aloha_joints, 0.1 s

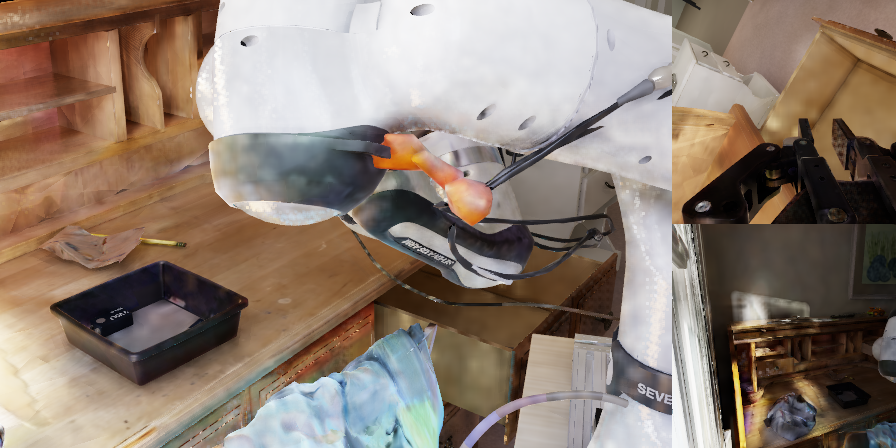R joints 42 72 -66 -155 -23 181 7, 203 -412 236, -34 -83 -44, -34 55 -76, 23. Camera 108 661 715, 26 -88 -40, -96 -28 0
[0.733, 1.260, -1.153, -2.711, -0.393, 3.154, 0.129, 0.26]

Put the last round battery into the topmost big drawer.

[0.854, 1.022, -1.270, -2.763, -0.465, 3.023, -0.042, 0.26]
